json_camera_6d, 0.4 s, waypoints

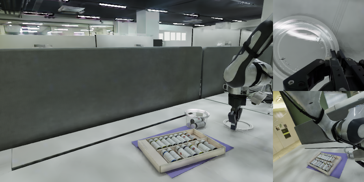R 472 173 869, 2 97 23, -70 18 -69, 3. Camera 393, -2 -97 -23
{"arm": {"position": [0.472, 0.173, 0.869], "rotation": [0.709, 0.150, -0.689, -0.704, 0.179, -0.687], "gripper": 0.003}}

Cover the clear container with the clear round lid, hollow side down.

{"arm": {"position": [0.472, 0.172, 0.865], "rotation": [0.705, 0.149, -0.694, -0.709, 0.170, -0.684], "gripper": 0.000}}
